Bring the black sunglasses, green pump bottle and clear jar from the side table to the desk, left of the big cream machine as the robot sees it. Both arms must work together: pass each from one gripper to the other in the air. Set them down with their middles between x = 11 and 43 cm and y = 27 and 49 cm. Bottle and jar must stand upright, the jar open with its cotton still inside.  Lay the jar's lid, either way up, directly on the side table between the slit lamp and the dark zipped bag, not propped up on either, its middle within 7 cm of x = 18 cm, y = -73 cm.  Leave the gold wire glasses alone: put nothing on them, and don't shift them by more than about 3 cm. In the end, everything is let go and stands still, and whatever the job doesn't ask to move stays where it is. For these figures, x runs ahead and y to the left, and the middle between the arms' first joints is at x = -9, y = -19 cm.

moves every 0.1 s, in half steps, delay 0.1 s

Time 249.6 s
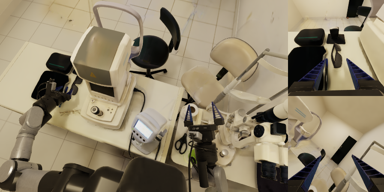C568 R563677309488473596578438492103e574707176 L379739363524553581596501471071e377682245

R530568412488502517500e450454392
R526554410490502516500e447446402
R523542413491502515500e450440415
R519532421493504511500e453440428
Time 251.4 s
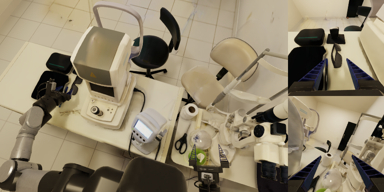C568 R572709266507492599596473491103e546680141 L379739363525553581596501471071e377682245

R476654358475536561500e399434483
R475598398483528539500e431454494
R484540457491512515500e472480500
R494510492
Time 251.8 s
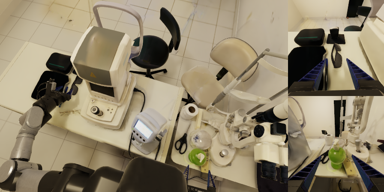C568 R568730246526509596597499474103e532671138 L379739363525553581596501471071e377682245

hold
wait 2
R503516520e506528508
R520546566e512584528
R531560606e516622552
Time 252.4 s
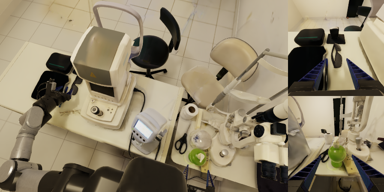C568 R569735252526510596597500474103e532676141 L379739363525553581596501471071e377682245

R529542594e514600550
R515514544e507544525
R505502509
hold
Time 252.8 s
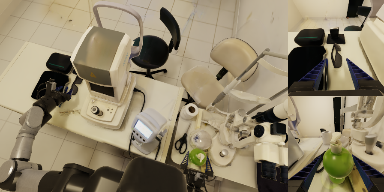C568 R573740264525509596597500474103e534690147 L379739363524553581596501471071e377682245

hold
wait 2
R502502499500500500460
R502502499500500500460
R500500500500500500460
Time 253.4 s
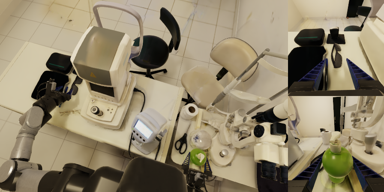C568 R573741263526509596597500474085e534690147 L379739363525553581596501471071e377682245

R500500500500500500460
R500500500500500500460
R500500500500500500460
R500486500 L500480500
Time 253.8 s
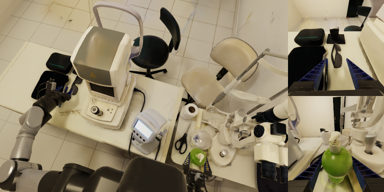C568 R573741263526509596597500474085e534689146 L379739363524553581596501471071e376681245

R500474500 L501460502500502500500
R496448501502494503490 L504424505503506500500
R493432501504492505490 L505402506503506498500
R486426498503484510490 L507394509504506499500
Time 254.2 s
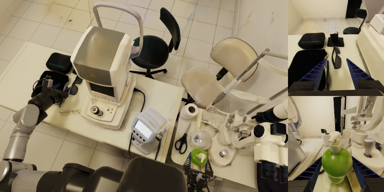C568 R572732263523509597597502477085e539683143 L379725364527552581595500468071e374675245

R479428496504476517490e589434467 L511398507503506500500
R476442496502470519490 L509420505
R472456497501468520490 L507440505502504499500
R472468500501468520490 L507458502
